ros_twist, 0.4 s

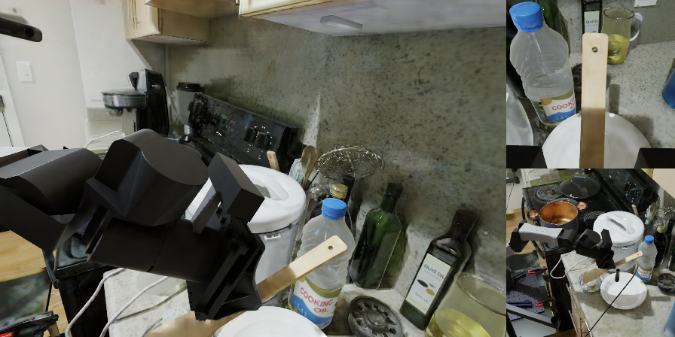R 517 -361 162, 85 -22 -47, -24 -97 1, 20. Camera 371 -536 433, 55 74 -38, 82 -56 10

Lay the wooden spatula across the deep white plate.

twist: {linear: {x: 0.064, y: -0.049, z: -0.161}, angular: {x: 0.01, y: -0.02, z: 0.09}}
gripper: {position: 0.014}
